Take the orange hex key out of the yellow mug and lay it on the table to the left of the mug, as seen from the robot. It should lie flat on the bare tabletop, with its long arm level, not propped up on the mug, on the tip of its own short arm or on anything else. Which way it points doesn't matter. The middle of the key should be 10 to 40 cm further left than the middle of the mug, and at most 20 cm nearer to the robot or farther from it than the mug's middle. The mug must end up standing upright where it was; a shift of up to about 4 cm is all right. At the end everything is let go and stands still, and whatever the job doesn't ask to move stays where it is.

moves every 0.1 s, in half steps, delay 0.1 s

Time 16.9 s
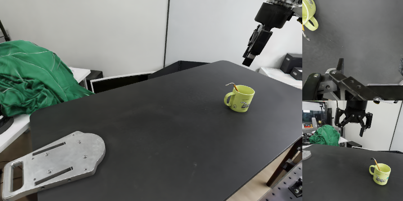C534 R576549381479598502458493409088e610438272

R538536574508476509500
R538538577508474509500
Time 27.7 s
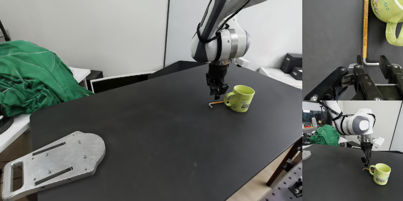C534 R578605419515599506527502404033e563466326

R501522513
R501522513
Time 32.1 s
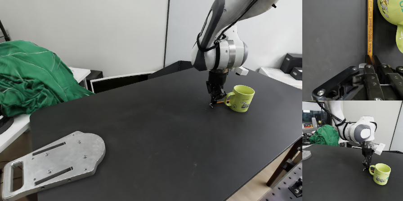C534 R579614421512599506527502404007e565472331

R486450497
R490454493
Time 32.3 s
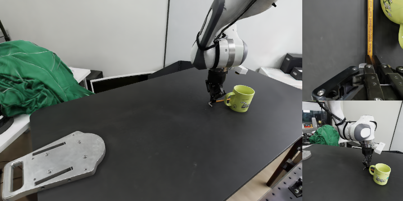C534 R578612422512599507527503404007e565471331

R495462489
R497466486494502497493
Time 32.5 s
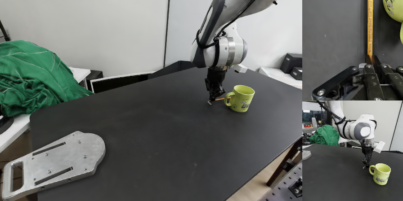C534 R577611422511599507527504404007e565471331

R499468484494502497493
R499470484494502497493
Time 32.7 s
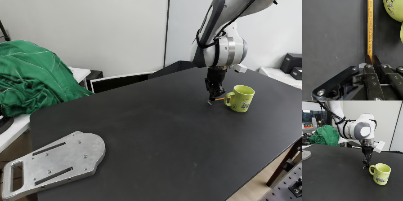C534 R577611422511599507527504404007e565470330

R499472487
R499478490
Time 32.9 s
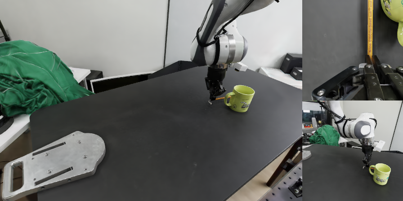C534 R577609422512599506528502404007e565469330

R500490492
R503498492
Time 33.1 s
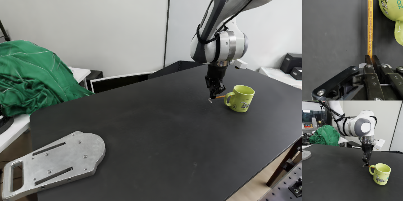C534 R576606421512599505527502404007e565468329

R503504494
R503506497
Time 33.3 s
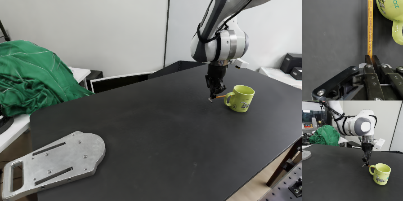C534 R577606421512599505527501404007e565468328

hold
R499502504
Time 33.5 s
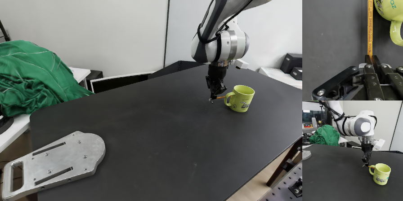C534 R577607420512599504526501404007e565468328

R499502504
R499502504
R500502506
R500502506
R500502506
R500502506
R500502506
R477502500
R458502494
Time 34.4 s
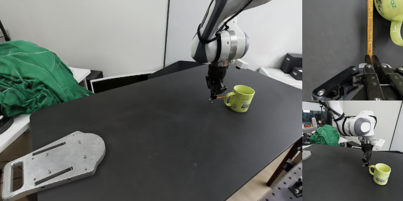C534 R577607420512599505526501404007e565468328

R431500483
R411500474
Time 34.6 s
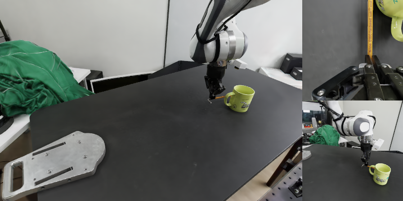C534 R574607420512599505526501404007e564468328

R423500475
R423498469
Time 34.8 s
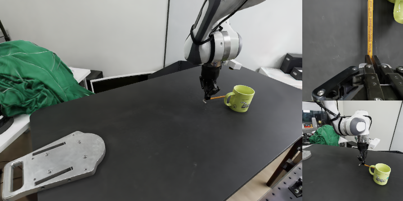C534 R567607418513599505527502404007e562468326

R426496463
R441496465
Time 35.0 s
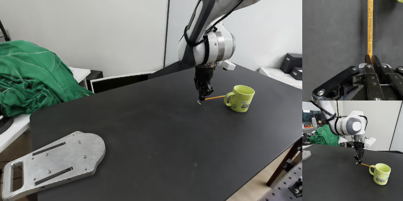C534 R561607417513599506527502404007e560468325

R436496456
R433496451
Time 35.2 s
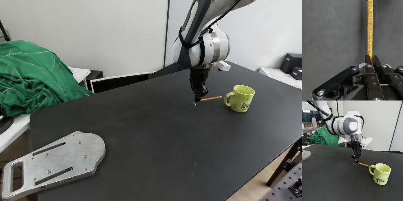C534 R556607415513599506527502404007e558467323

R441496454
R439506448
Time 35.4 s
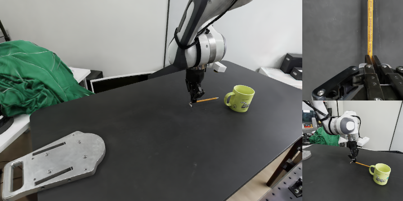C534 R549608411513599506527502404007e556467321

R439516445
R456514457
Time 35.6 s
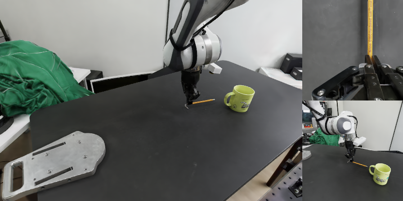C534 R546608409513599505527502404007e555467320

R471522467
R483528477
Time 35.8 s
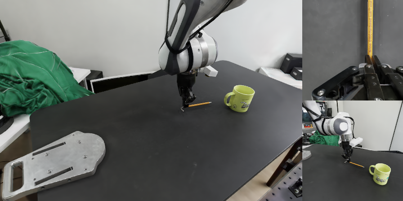C534 R541610405513599505527502404007e553467319

R496530487
R500534492
